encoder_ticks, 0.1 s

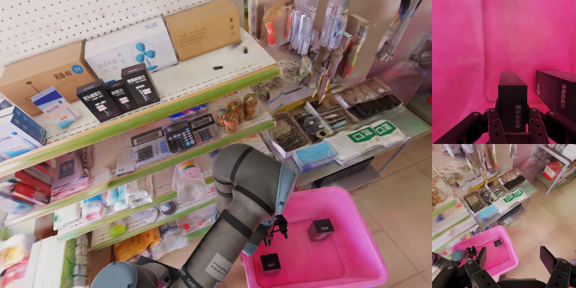R joints -71 -53 -112 -77 81 16, 375 -359 135, 50 0 -87, 1 -100 0, 88. L joints -112 -172 -111 12 90 43, 352 11 -710, 0 0 -100, -91 -41 0, 38. Camera 79 -16 463, 52 30 -80, 30 -94 -16
1238,1450,772,1177,2968,2227,88,771,96,785,2187,3072,2540,38

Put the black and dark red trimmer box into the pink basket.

1238,1450,772,1177,2968,2227,88,771,33,839,2197,3071,2540,0
